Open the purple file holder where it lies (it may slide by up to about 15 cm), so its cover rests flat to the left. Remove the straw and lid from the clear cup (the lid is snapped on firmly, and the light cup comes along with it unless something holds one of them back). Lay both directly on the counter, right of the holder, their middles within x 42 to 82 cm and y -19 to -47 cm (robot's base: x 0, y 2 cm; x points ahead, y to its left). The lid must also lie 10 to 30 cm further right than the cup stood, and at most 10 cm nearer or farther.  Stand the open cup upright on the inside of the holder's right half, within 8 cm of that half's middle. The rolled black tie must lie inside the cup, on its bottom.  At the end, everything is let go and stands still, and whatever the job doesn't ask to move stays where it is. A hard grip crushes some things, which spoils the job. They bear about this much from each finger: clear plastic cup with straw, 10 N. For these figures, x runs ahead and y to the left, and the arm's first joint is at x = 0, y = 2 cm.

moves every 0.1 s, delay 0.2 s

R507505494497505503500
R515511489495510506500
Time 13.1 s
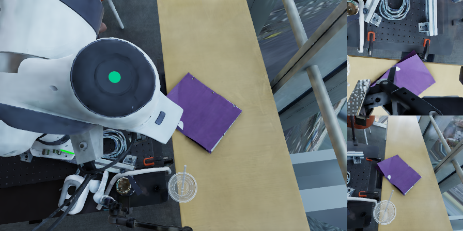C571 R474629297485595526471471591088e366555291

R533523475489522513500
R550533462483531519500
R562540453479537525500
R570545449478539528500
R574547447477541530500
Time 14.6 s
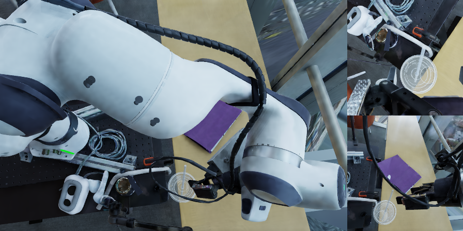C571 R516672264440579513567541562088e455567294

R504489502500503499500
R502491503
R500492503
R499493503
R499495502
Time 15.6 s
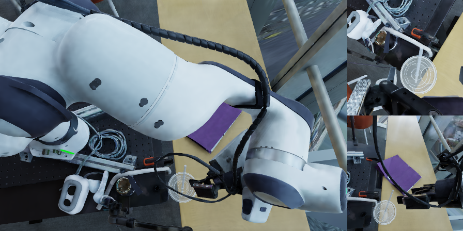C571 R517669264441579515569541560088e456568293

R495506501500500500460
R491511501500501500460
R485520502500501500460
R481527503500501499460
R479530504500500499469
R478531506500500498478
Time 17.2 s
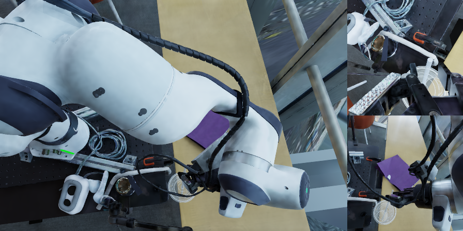C571 R507682266440578516569541559036e454567294

hold
hold
hold
hold
hold
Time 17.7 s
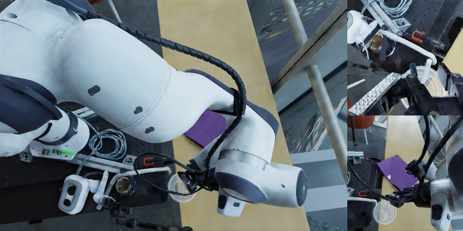C571 R507682266441579516570540559036e453566294

R500500499500500500464
R500500499500500500464
R500500499500500500466
R500501499500500500476
R500501499500500500485
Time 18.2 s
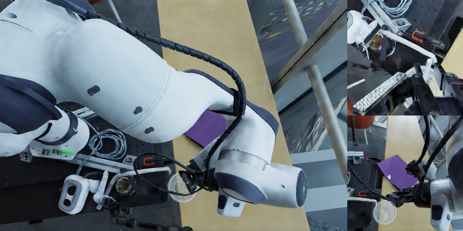C571 R507682266441579516570540559014e453566294

R500501499500499500494
R500500499500499500495
R500500499500499500494
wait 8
R501498502
R501496503
R501491506
R501486509
R501482511
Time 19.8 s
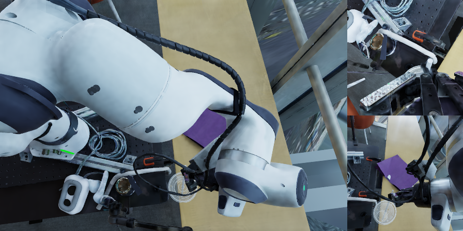C571 R507682266441579515569540560005e452565294

R500479513
R498480512
R497482510500502502494
R496487508499503503494
R495491506499503503494
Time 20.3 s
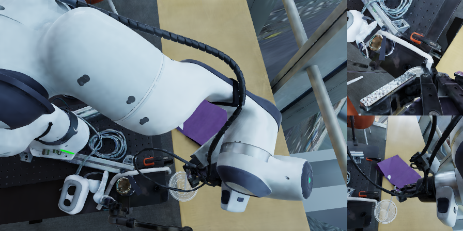C571 R509677269442580515569539561005e451564295

R495494505499503503494
R496495504499503503494
R496495504499503503494
R496495504499503503494
R497495504499502502494
R499496503
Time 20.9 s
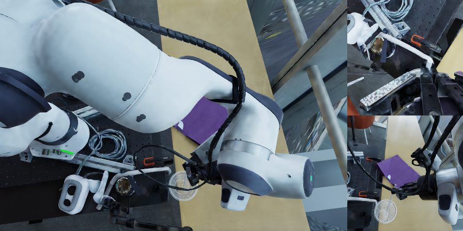C571 R508676270441579515569540560005e450563296

R500497501
R501498500
hold
hold
hold
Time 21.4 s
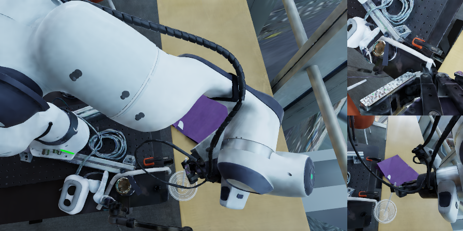C571 R507675271441579515570541559005e449563296

hold
R501498501
R501496502
R501490506
R501485509
R502481511
R502480513
R502476515
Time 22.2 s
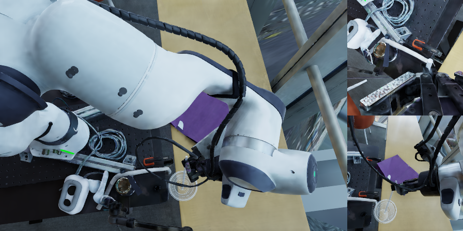C571 R508672273440579515569541559005e448562296

R502473517
R517481505493503494494
R531490492486505487494
R550506473476507479494
R563519459469509473494
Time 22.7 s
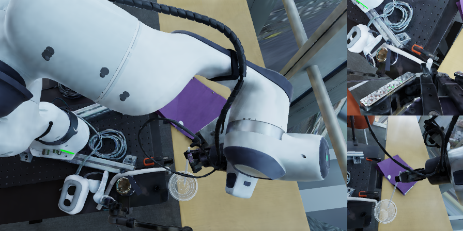C571 R511663276444582512572541556005e445560298

R566532454466510470494
R563540454465511469494
R555551459468510472494
R549559463471509475494
R543571468476507480494
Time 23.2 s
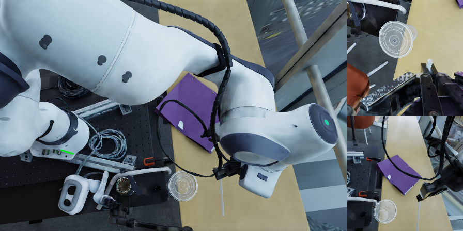C571 R537671260478595478591528530005e446560300

R539579470479506483494
R535586473481505484494
R533590474481505485494
R530588476482504486494
R529584478483504487494
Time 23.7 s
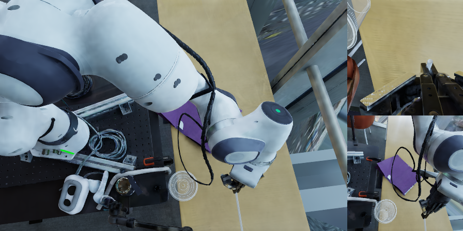C571 R550698251498589454598510516005e458571306

R525569482488502491494
R521556485492500494494
R516538488495499497494
R513525489497498498494
R510513491498498498494
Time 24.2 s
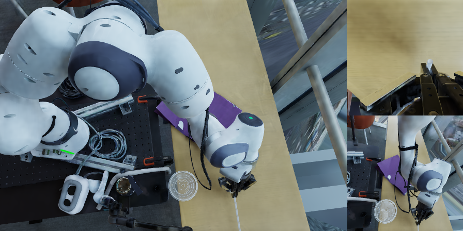C571 R555723248504582443599502510005e472589313

R507507493
R505504494499499498514
R504504494499499499514
R503504495499499499514
R503505495499499499506
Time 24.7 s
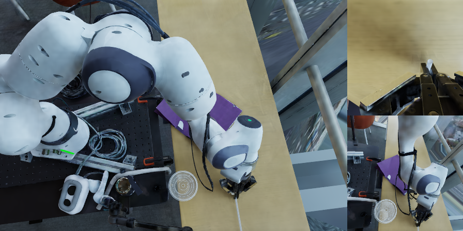C571 R557725247505581442599501511014e474594314

R502505496
R501504497
R501502499
hold
hold
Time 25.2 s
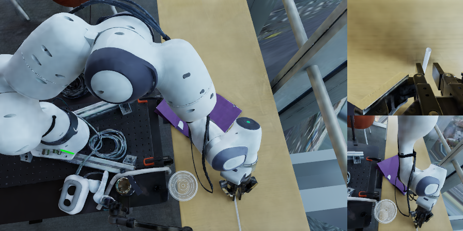C571 R558727245507581441599500512020e475595314

hold
hold
hold
hold
hold
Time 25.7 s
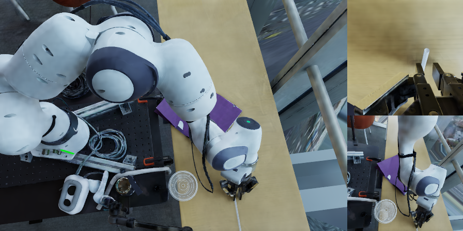C571 R558727245507581441599500512020e474595314

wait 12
R499491500
R499482500
R497464510506500503525
R494448520511500505525
R489442546525500510523
R483441567536501513513
R475444580544502513505
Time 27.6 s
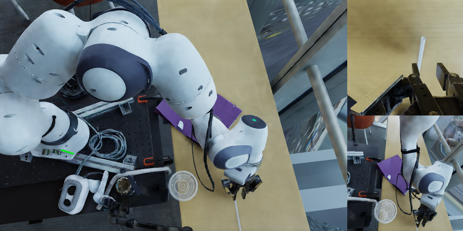C571 R558717249503585447599503511040e470588311

R470446583546502511500
R461455581545504507500
R453464579543506504500
R443476574539508500500
R435482570536509496500
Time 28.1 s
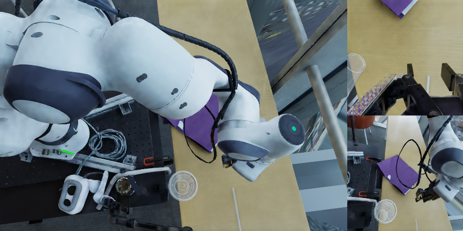C571 R548699280487599503599512510044e457570299

R426489563532509491500
R419492556528510487500
R416498546522510482500
R413502538518509479500
R413507530514507477500
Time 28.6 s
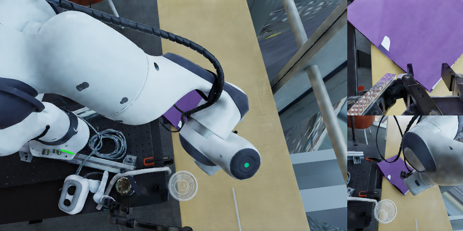C571 R524697305499587549600500503044e442558295

R415509524511506476500
R420511518507505476500
R426513514505503476500
R442509510503502480500
R457505508504501484500
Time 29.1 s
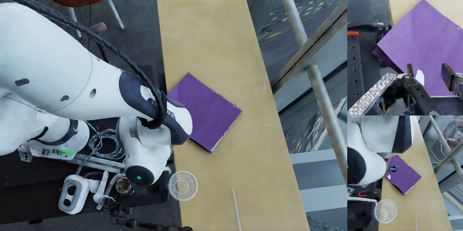C571 R493703316527572564595470493044e428551296

R479499502503501490500
R493496499502501494500
R502495497501501497500
R505494498
R505495498
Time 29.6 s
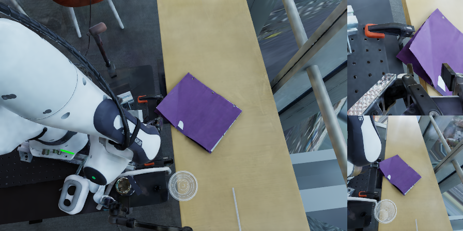C571 R481705318535566566591458493044e425551295

R505495498
R504496497
R503497498
R501498498
hold
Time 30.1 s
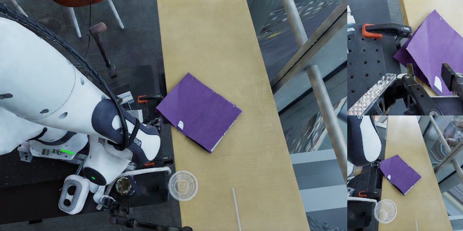C571 R482704318537565566590457492044e424550295

hold
hold
hold
hold
R500507502
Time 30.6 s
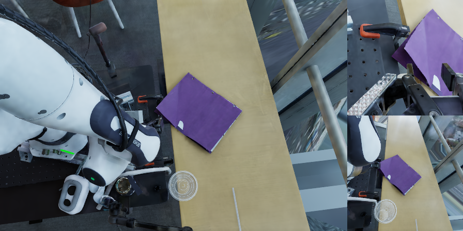C571 R483704317537565566590457491044e425551295

R501514503
R504531506
R508548508499498500500
R512556514499497501500
R514559519499496501500
R516549525499496501500
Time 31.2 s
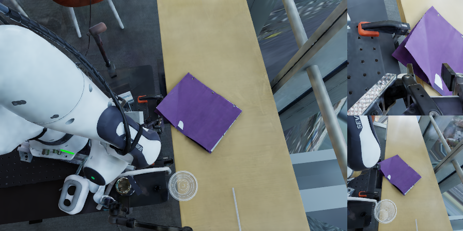C571 R484709318539565566590457489044e431553294

R517538528499496501500
R518526530498497500500
R519518531498497500500
R518509525497497500500
R516504517497497500500
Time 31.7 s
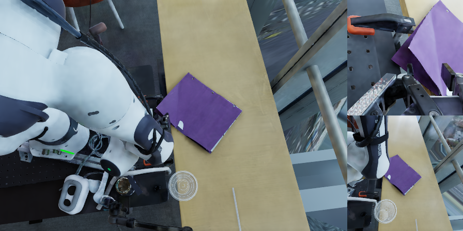C571 R490719328538564567590458489044e446561293

R515499509496498501500
R515495504497499502500
R513494502497499502500
R509494502497499502500
R503498502497498502500
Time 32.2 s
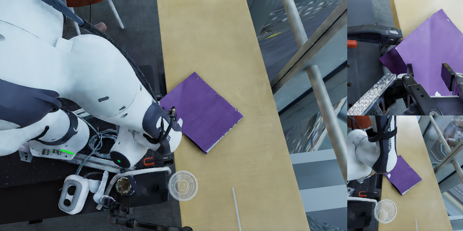C571 R496716332538563568590457490044e447561295

R499501503497498502500
R497504503497497502500
R496505503497497503500
R496505503497497503500
R496505503497497503500
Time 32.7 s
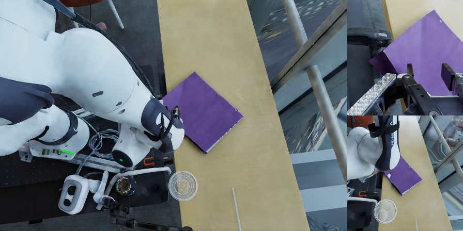C571 R498715332538563567589456490044e445560296

R498504503497498502500
R499503503
R500501501
hold
hold
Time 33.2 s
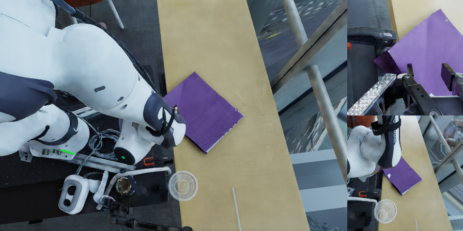C571 R496716333535566566591458493044e445560297

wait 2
R499499496
R497499492
R491497485
R486496478
R478498481502502495488
R473499488504504490488
R469501499506506484490
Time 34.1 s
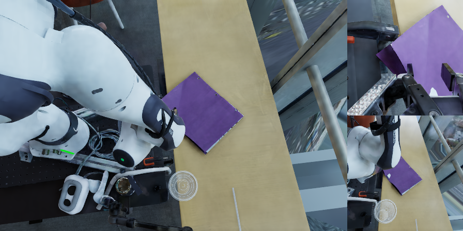C571 R495716328536567565591459493043e445560295

R468504504506508481500
R476511504504507484500
R485517503502505488500
R497518503501503492500
R505517504500502495500
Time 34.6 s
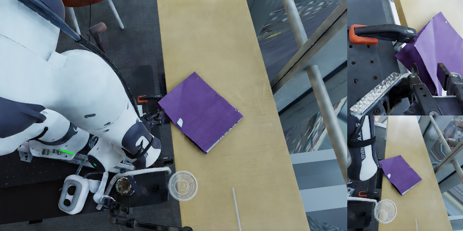C571 R484717329549556567583447485032e447562291

R511513506500502496500
R514509508500501496500
R515506512500501496500
R514505514499500497500
R513505515499500497500
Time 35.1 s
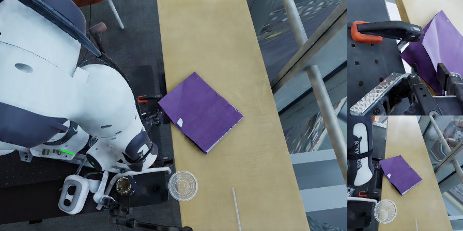C571 R486720331551555566582445483032e452565290

R512505514
R512506513
R512507512
R510508509
R507508507
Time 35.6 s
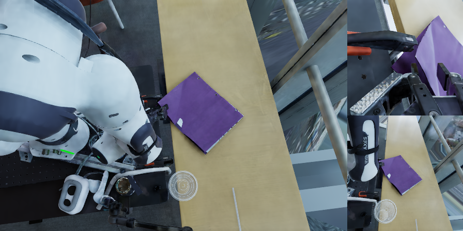C571 R490719336552553567581443483032e452566293

R505508504
R503508502
R502508500
R502508500
R502508500
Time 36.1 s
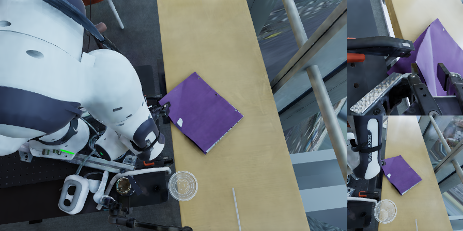C571 R491719338552553567580443483032e453566294

R501507501
R501506501
R500504500
hold
hold
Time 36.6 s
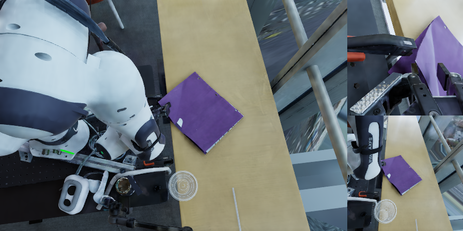C571 R491721338552554566581443483032e454567294

hold
R500498499
R500498499
R500498499
R500498499
R500498499
R500498499
R500498499
R500498499
R500498499
R500498499
R500498499
R500498499
R500498499
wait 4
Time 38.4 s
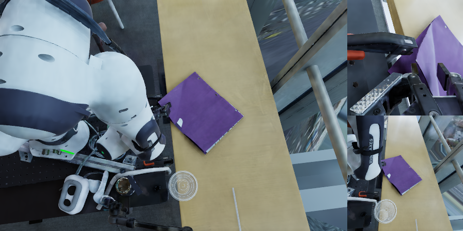C571 R492721338552554566580443484032e455567294

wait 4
R502499500501500500494
R504497500501500500494
R507494499501500500489
R509492499501500500494
R511490499501500501489
R512490499501500501494
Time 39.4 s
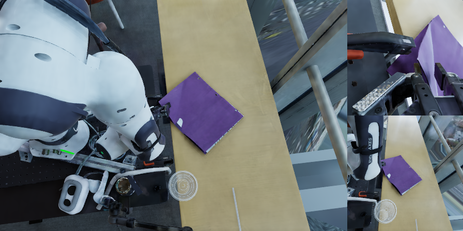C571 R493720337553554566580442483020e454566294

R510491500500499501489
R509492501501499502494
R506495503501498502487
R503498504501498502492
R501500505501497502493
